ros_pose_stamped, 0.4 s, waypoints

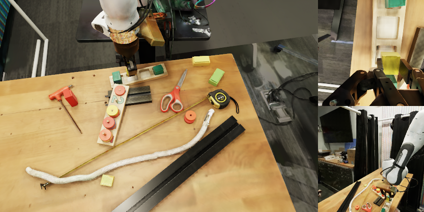R 434 2 60, 0 -1 -100, 95 31 0, 27. Camera 864 103 642, -45 0 -89, -2 100 1
pose: {position: {x: 0.4343, y: 0.0016, z: 0.0601}, orientation: {x: 0.588, y: 0.809, z: -0.003, w: 0.001}}
gripper: {position: 0.0273}

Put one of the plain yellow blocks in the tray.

pose: {position: {x: 0.4331, y: 0.0014, z: 0.0401}, orientation: {x: 0.584, y: 0.812, z: -0.003, w: 0.000}}
gripper: {position: 0.0005}
